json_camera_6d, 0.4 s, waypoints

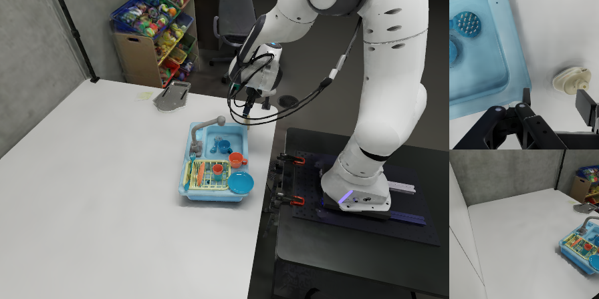R 101 -176 1144, -20 57 80, 32 -73 60, 54. Camera 908, 0 -65 -76
{"arm": {"position": [0.101, -0.176, 1.144], "rotation": [-0.926, -0.376, 0.036, 0.320, -0.730, 0.604], "gripper": 0.054}}

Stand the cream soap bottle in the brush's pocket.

{"arm": {"position": [0.105, -0.176, 1.166], "rotation": [-0.750, -0.618, 0.236, 0.642, -0.593, 0.486], "gripper": 0.054}}
